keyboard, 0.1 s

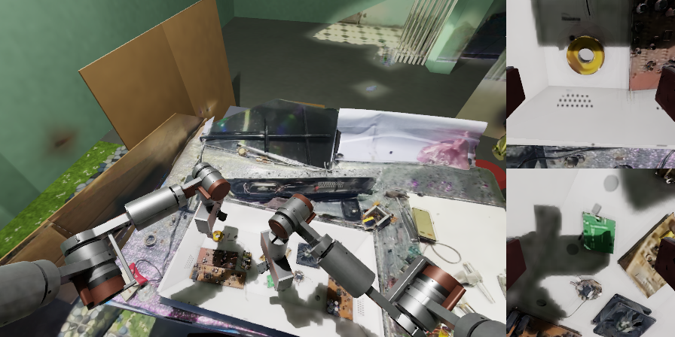R 68 813 304, 0 100 0, -29 0 96, 84. L -146 811 484, 0 100 1, -22 1 -98, 83. Base. Camera 922, 0 72 70, 100 0 0

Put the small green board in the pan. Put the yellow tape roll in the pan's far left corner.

R> r5 s1 L> r6 s1
